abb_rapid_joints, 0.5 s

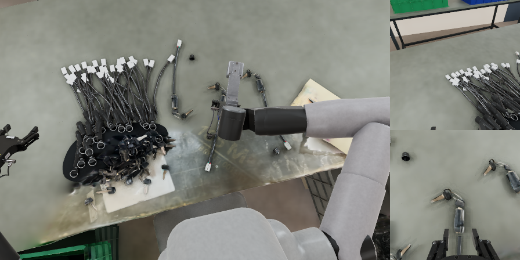R joints 87 42 -104 -114 142 -15 -79, 453 -145 66, 50 -14 -86, -41 -91 -8, 37. L joints 2 50 -33 -104 -16 58 -59, 467 441 201, 76 -28 -59, -35 -94 0, 70. Camera 119 39 997, 28 -7 -96, -25 -97 0
T_ROB_R: MoveAbsJ [87.5,41.7,-104.0,-113.8,142.2,-15.1,-78.7], vmax, fine, tool0;
T_ROB_R: g_MoveTo 36.8;
T_ROB_L: MoveAbsJ [1.6,50.0,-33.1,-103.9,-15.8,58.3,-58.6], vmax, fine, tool0;
T_ROB_L: g_MoveTo 70.4;

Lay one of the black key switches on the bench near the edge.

T_ROB_R: MoveAbsJ [84.6,40.2,-105.6,-107.6,141.7,-12.7,-74.7], vmax, fine, tool0;
T_ROB_R: g_MoveTo 37.0;
